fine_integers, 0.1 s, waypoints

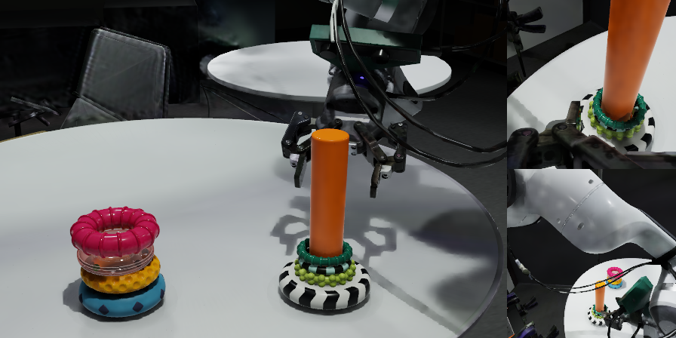R 460 -288 109, 1 86 -51, 100 0 3, 82. Camera 323 539 456, 26 -90 -36, -96 -27 0
46022,-28847,10945,-15827,-16070,-9342,8159

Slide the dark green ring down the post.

46005,-30464,14358,-15768,-15913,-9126,8181
